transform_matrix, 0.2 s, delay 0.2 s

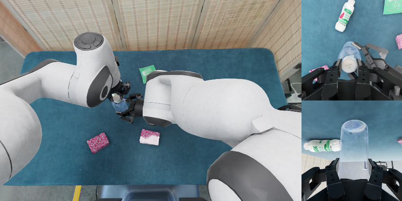R 496 112 86, 28 82 -50, -95 32 0, 53. L 500 116 188, -1 1 -100, 21 -98 -1, 29. Camera 213 -37 843, 38 2 -92, -1 -100 -3
right matrix: -0.162 -0.947 0.277 0.496 -0.476 0.320 0.819 0.112 -0.865 0.001 -0.502 0.086; gripper: 0.053
left matrix: 0.978 0.208 -0.006 0.500 0.208 -0.978 0.010 0.116 -0.004 -0.011 -1.000 0.188; gripper: 0.029

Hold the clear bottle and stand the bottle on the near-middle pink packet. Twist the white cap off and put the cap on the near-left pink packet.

right matrix: -0.161 -0.948 0.274 0.495 -0.475 0.318 0.821 0.113 -0.865 0.002 -0.501 0.086; gripper: 0.013
left matrix: 0.972 0.234 -0.007 0.499 0.234 -0.972 0.001 0.115 -0.006 -0.002 -1.000 0.194; gripper: 0.000
